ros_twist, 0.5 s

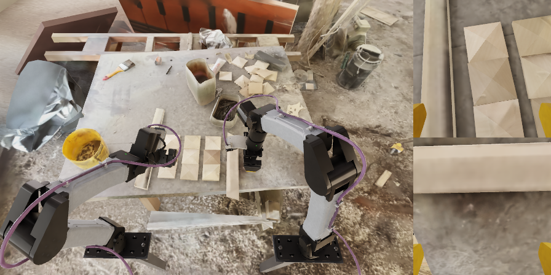R 311 -142 73, -1 6 -100, 100 -6 -2, 93. L 311 196 99, 64 -9 -77, -16 -99 -2, 92. Camera -121 -6 843, 56 3 -83, 2 -100 -2

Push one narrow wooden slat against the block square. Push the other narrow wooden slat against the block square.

right_twist: {linear: {x: 0.000, y: 0.000, z: 0.000}, angular: {x: 0.00, y: 0.00, z: 0.00}}
right_gripper: {position: 0.093}
left_twist: {linear: {x: 0.076, y: 0.137, z: -0.031}, angular: {x: 0.57, y: 0.44, z: -1.22}}
left_gripper: {position: 0.093}
